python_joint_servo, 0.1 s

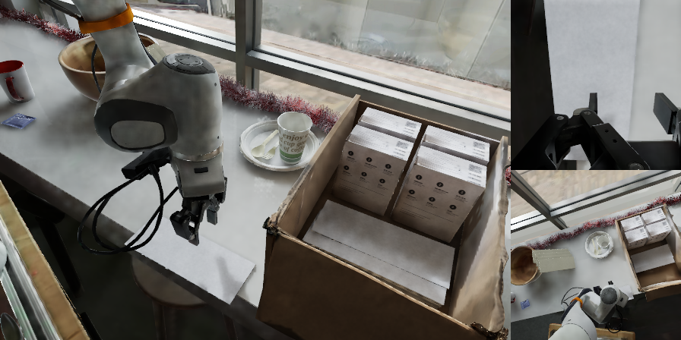R joints -4 19 -16 -152 13 170 41, 359 -172 52, -5 -3 -100, 95 30 -6, 58. Camera 134 -542 603, 52 53 -68, 73 -69 2
arm.servo_j([-0.075, 0.338, -0.287, -2.654, 0.234, 2.967, 0.715])
arm.gripper.move(0.058)

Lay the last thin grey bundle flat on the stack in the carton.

arm.servo_j([-0.017, 0.259, -0.333, -2.681, 0.201, 2.900, 0.761])
